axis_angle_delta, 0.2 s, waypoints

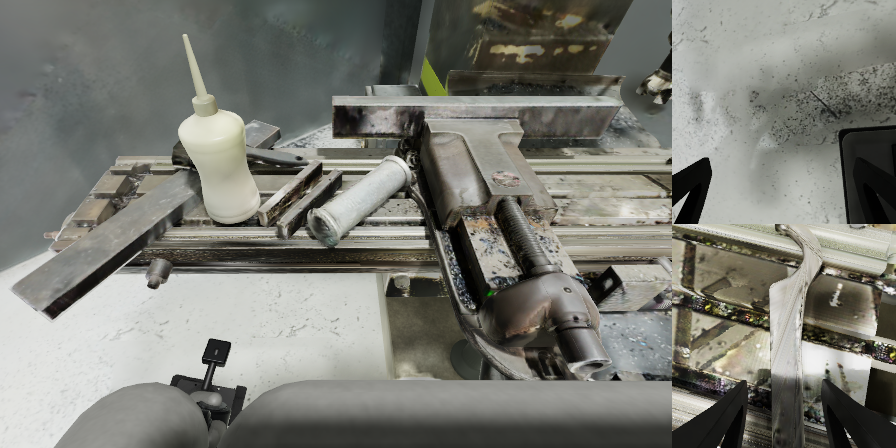R 428 -606 32, 61 19 -77, 28 -96 -1, 46. L 279 308 -360, 47 16 -87, -9 -97 -23, 89. Base. Camera 63 61 362, 69 0 -72, 0 -100 1

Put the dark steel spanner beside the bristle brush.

right position: 0.3 0.1 -0.3; rotation: 0.51 0.51 0.69 0.1; gripper: 4.6
left position: 0.0 0.0 0.0
base: 0.0 0.0 0.0
